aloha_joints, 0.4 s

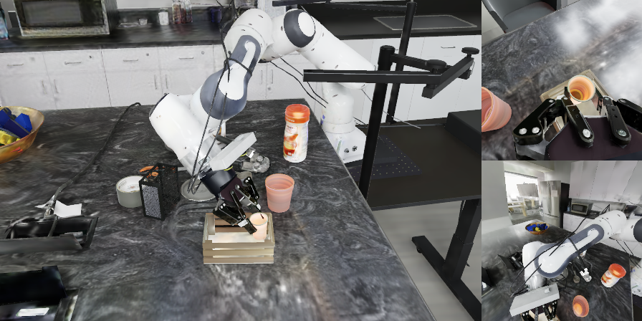R joints 15 52 39 -72 15 109 77, 434 587 76, -55 44 -71, 65 76 -3, 41. Camera 606 1318 685, -16 -85 -51, -98 19 -1
[0.255, 0.906, 0.683, -1.260, 0.263, 1.901, 1.349, 0.45]

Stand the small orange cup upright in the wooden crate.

[0.258, 0.917, 0.675, -1.299, 0.253, 1.970, 1.304, 0.45]
